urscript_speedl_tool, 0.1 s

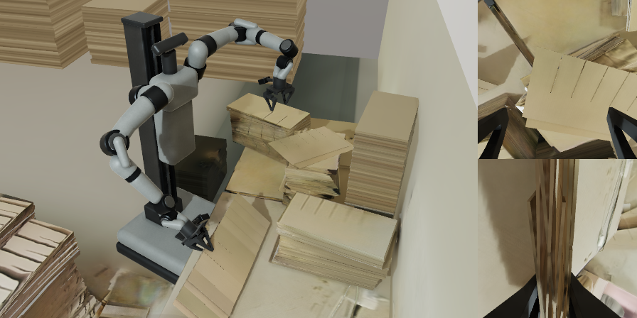R -110 1235 1208, 69 65 -31, 61 -76 -22, 20. L 176 940 1796, 2 100 -1, 71 -1 70, 89. Camera 1361, 0 56 83, 100 0 0

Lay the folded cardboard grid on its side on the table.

speedl(in_tool([-0.010, 0.006, 0.009, -0.05, -0.02, 0.04]), a=5) # right
rq_move(255) # right
speedl(in_tool([-0.015, 0.014, -0.015, -0.04, -0.08, 0.05]), a=5) # left
rq_move(1) # left
